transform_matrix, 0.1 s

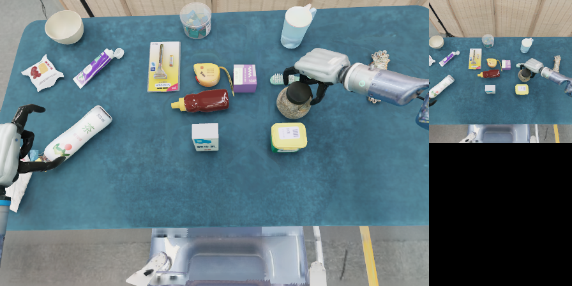R 509 -198 93, -36 35 -87, 69 72 0, 76, tips -31 83 123, -44 147 130, -41 81 83, -51 85 62, -65 76 51. L 337 354 227, 57 -38 -73, 82 27 50, 91, tips -17 72 137, -11 152 144, 11 77 95, 23 85 78, 40 86 69. Camera 150 0 715, 33 4 -94, 1 -100 -4
right matrix: -0.628 0.693 -0.356 0.509 0.599 0.721 0.347 -0.198 0.497 0.005 -0.868 0.093; gripper: 0.076; thumb: -0.031 0.083 0.123; index: -0.044 0.147 0.130; middle: -0.041 0.081 0.083; ring: -0.051 0.085 0.062; little: -0.065 0.076 0.051
left matrix: -0.004 0.825 0.565 0.337 0.886 0.265 -0.381 0.354 -0.464 0.499 -0.732 0.227; gripper: 0.091; thumb: -0.017 0.072 0.137; index: -0.011 0.152 0.144; middle: 0.011 0.077 0.095; ring: 0.023 0.085 0.078; little: 0.040 0.086 0.069

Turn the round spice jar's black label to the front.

right matrix: -0.628 0.693 -0.355 0.510 0.600 0.721 0.347 -0.198 0.496 0.005 -0.868 0.091; gripper: 0.032; thumb: -0.029 0.089 0.118; index: -0.044 0.140 0.131
left matrix: -0.005 0.824 0.566 0.337 0.886 0.266 -0.379 0.354 -0.463 0.500 -0.732 0.227; gripper: 0.097; thumb: -0.017 0.072 0.136; index: -0.010 0.151 0.144
